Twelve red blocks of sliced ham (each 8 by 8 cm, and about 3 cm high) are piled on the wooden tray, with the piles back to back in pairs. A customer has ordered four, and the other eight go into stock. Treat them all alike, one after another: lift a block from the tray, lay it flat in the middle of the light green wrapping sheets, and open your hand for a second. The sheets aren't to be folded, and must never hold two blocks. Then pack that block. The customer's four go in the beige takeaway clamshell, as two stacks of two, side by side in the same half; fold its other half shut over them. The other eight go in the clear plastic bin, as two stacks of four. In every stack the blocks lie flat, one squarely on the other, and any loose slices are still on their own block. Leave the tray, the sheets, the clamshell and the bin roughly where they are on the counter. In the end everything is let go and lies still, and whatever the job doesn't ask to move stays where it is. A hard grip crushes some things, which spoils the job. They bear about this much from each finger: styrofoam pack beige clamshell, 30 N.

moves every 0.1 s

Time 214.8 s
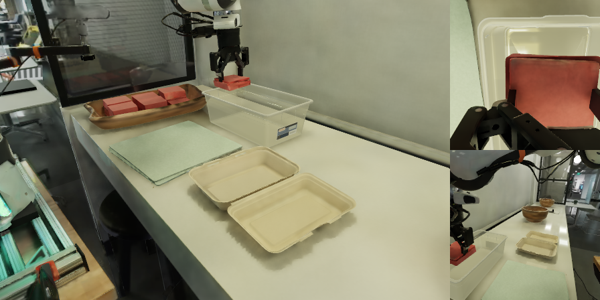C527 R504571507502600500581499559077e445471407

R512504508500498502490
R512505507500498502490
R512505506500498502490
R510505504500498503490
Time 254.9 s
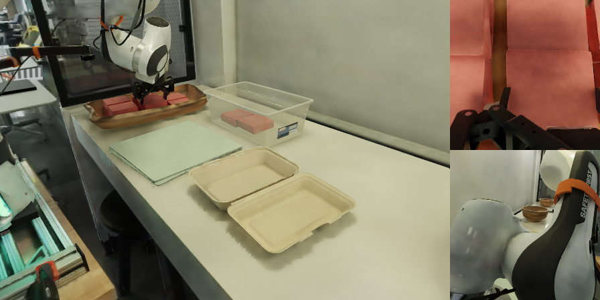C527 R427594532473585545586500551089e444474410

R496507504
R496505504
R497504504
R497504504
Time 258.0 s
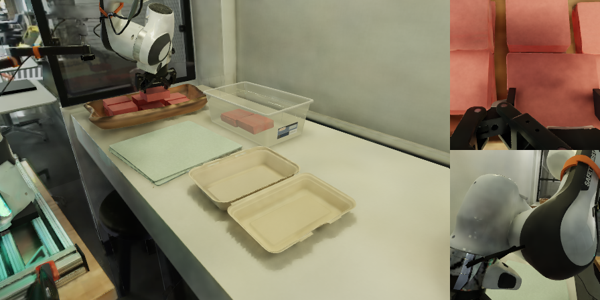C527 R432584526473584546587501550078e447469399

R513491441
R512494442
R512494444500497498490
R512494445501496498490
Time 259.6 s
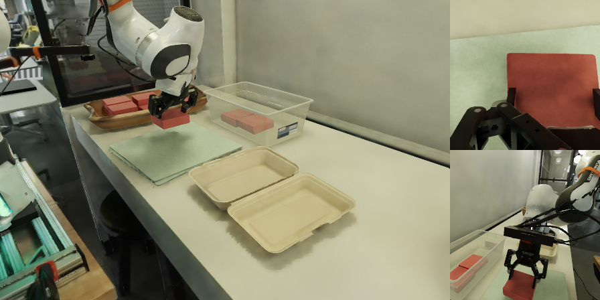C527 R455588468470586541583502556078e447464352

R502502473504496500490
R499508480504496500490
R498513486504496500490
R498517488504497500490
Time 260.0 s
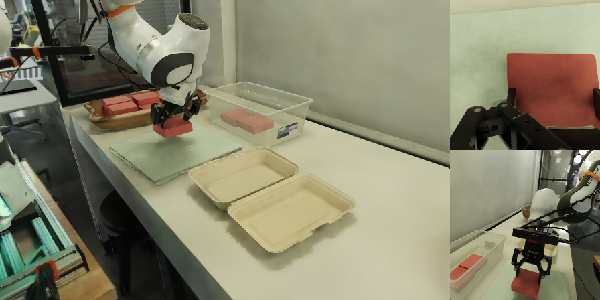C527 R457592460469586541582502557078e447466347

R497511493504497500490
R498510498504498499490
R499508502504498499490
R501508504504498498490
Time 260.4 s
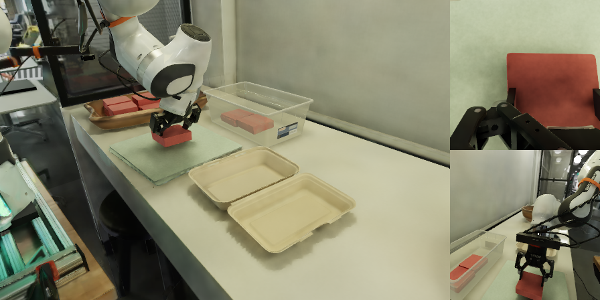C527 R457597457467586540581504558078e448469346

R501508505505498498490
R501506506505499498490
R501506507505499498490
R501505507505499498490
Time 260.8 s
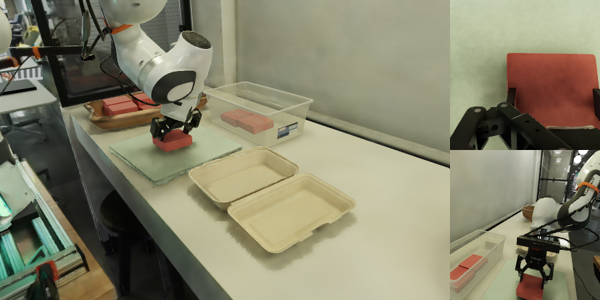C527 R457600456467586540581504558078e449470346

R501506507504499498490
R501503507504499498490
R501500508504499498490
R501497508505499497490
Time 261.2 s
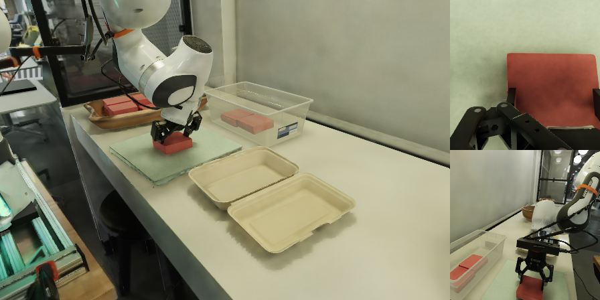C527 R457602456467586540581504558078e450472347

R501497508505499497490
R501497508505499498490
R501497507504499498490
R500497506503499499490
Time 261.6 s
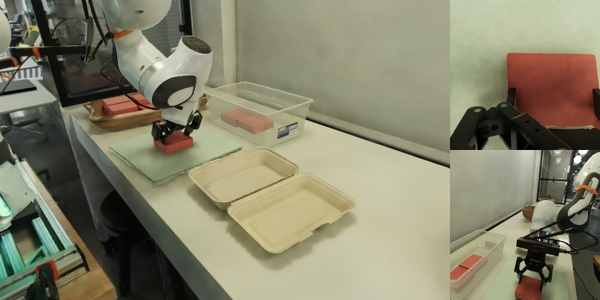C527 R457602457468585541581502559078e451472347

R499498504
R499498501
hold
hold
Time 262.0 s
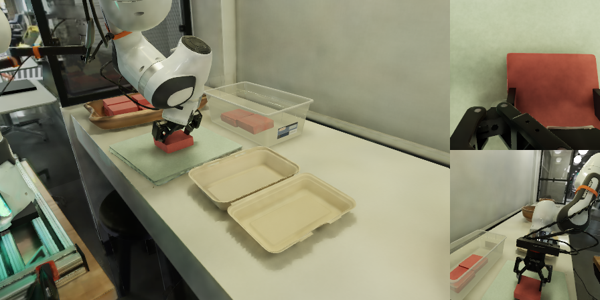C527 R457602458468585542580500560078e451472347

hold
hold
hold
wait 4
R499499499500500500514
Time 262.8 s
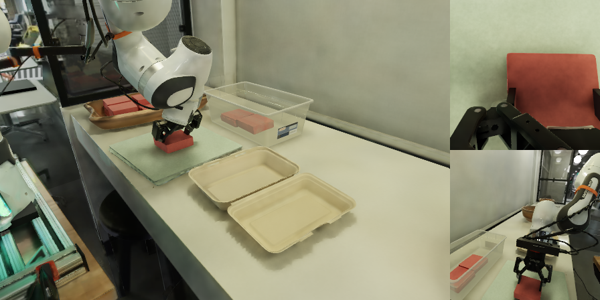C527 R457602458468585543581501559078e451472347

R499498499500500500511
R500498499500500499511
R500498499500500499505
R500500498496500497500
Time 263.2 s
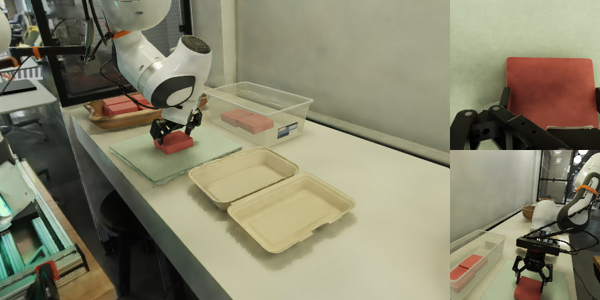C527 R457601459468584543581500559089e451472347

R501502497492500494500
R502503496486500490500
R503505497480501486500
R504506496476501482500
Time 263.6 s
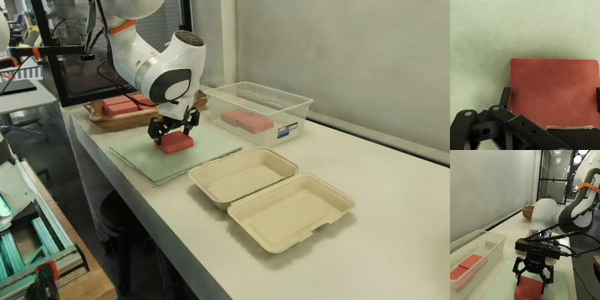C527 R456602458471588537581501559089e449467353

R507504496474500480500
R509502495474500478500
R512500494475500478500
R512500494479500481500
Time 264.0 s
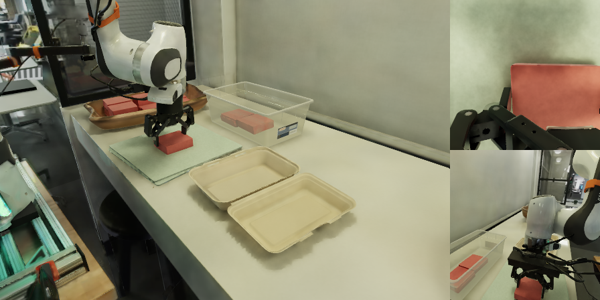C527 R455604458488598514580501560089e441454378

R512500494482500484500
R512501494487501489500
R512502494491501493500
R512503495494501495500
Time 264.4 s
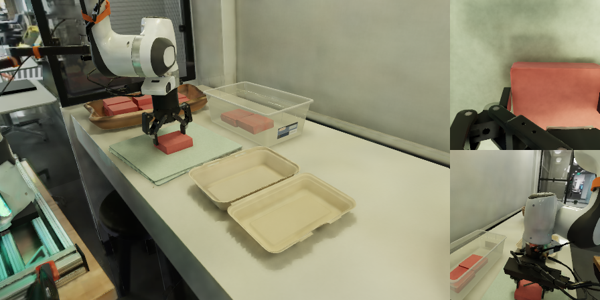C527 R455603458497600504580500560089e435450386

R511503495496501496500
R510503496496500497500
R508503498496500497500
R506502500497500497460
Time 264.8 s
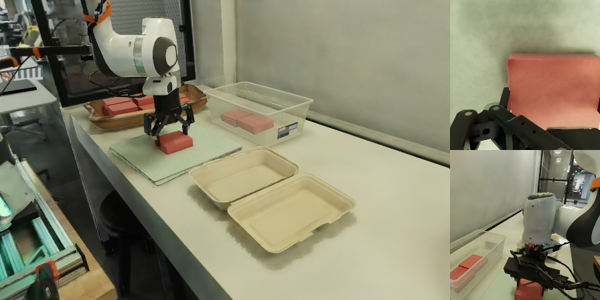C527 R457604457499600501581500559087e434450387

R504502501498500498460
R501502501499500499460
R501502500500500500460
R501502501500500501460
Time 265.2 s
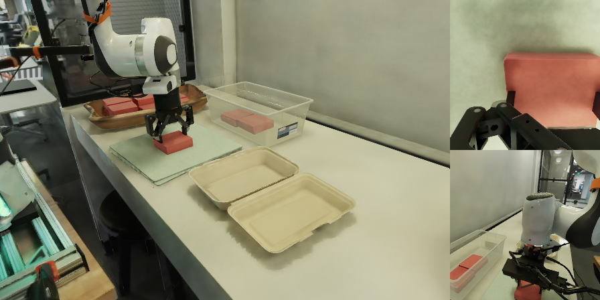C527 R458604457500600500581500559079e434450388

R501502501500500501460
R501491501
R501480501
R501465500
R500453499
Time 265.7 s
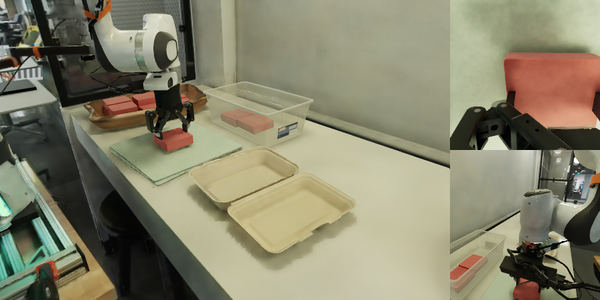C527 R458600458499600500581501558078e432448386

R500445497
R499443493
R501446494
R504450496
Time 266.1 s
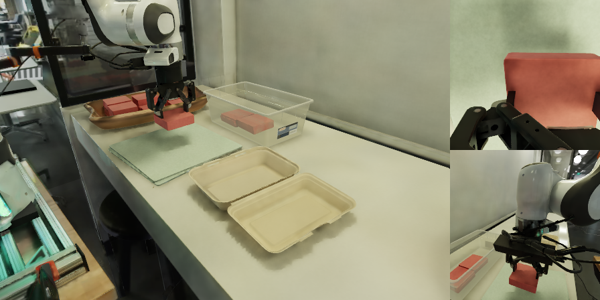C527 R460586461499600501582500558078e424442383

R511459504
R518466512
R525476522
R528483530
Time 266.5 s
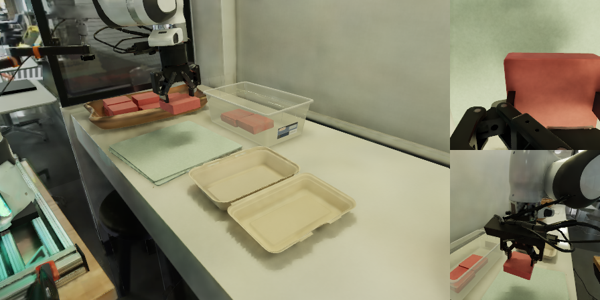C527 R465576463502600499581499558078e418438383

R529490535502498503490
R530497538502498503490
R531501540502499503490
R531503540501500503490
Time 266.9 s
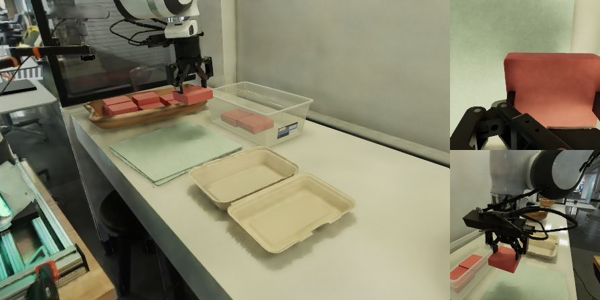C527 R475572474503600499581498559078e426443385

R532502541501500503490
R533501542501500503490
R533500542501500503490
R534500542
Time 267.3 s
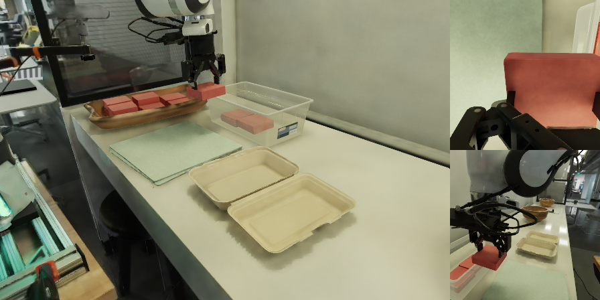C527 R485572484502600499581499559078e435451390

R534500543
R534499542
R534499543
R534499541
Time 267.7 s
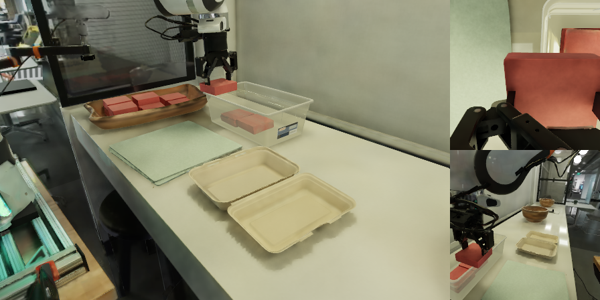C527 R493572493502600499581499558078e441459396

R531499538
R526499531502499502490
R522499527502498502490
R520498522501498502490
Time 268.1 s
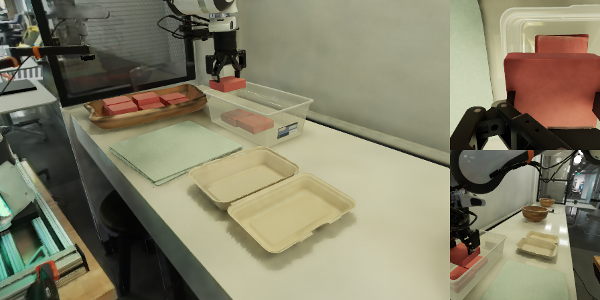C527 R501573502502600499582499557078e445468403

R517497519501497502490
R515496517501497502490
R512496514502497502490
R511497512502497502490
